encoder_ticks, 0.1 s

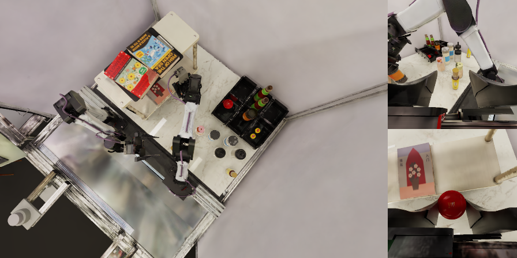R joints 31 128 109 -28 -35 -30, 436 61 119, 17 80 -58, 97 -23 -3, 67. L joints -98 87 29 73 -47 13, 80 -81 220, 64 -75 17, -76 -65 -2, 86. Camera 200 -243 1024, 9 9 -99, 64 -77 -1
2399,3499,3285,1729,1646,1707,67,933,3033,2379,2879,1508,2197,86

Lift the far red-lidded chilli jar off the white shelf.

2383,3466,3299,1693,1633,1690,45,933,3033,2379,2879,1508,2197,86
